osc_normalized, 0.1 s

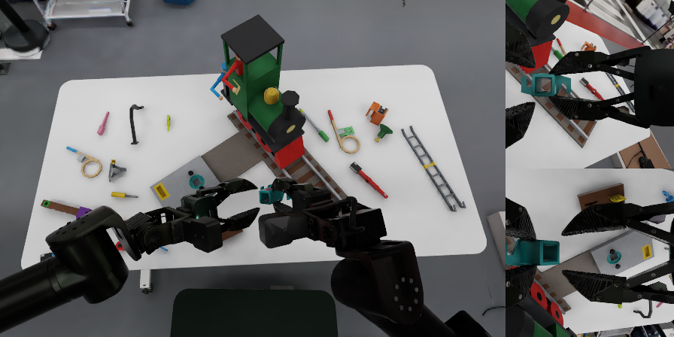R 390 -55 154, 46 42 -78, 84 8 54, 30. L 380 -8 163, 40 -76 -51, -84 -8 -53, 44. Camera 161 -12 856, 39 1 -92, 0 -100 -1

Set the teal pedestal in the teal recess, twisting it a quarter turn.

[0.000, 0.000, 0.000, 0.000, 0.000, 0.000, 1.00, 0.004, -0.015, -0.014, 0.010, 0.004, -0.015, 0.06]
